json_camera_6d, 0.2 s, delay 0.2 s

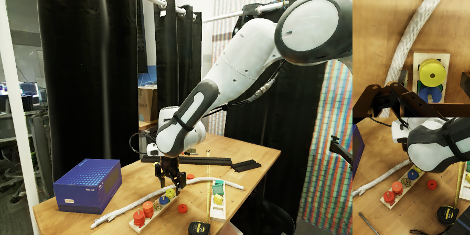R -23 296 700, 2 97 24, 79 13 -60, 70. Camera 495, -2 -97 -24
{"arm": {"position": [-0.023, 0.296, 0.700], "rotation": [0.613, -0.206, 0.763, 0.789, 0.130, -0.600], "gripper": 0.070}}

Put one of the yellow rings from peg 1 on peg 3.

{"arm": {"position": [-0.023, 0.295, 0.700], "rotation": [0.614, -0.206, 0.762, 0.789, 0.133, -0.599], "gripper": 0.047}}
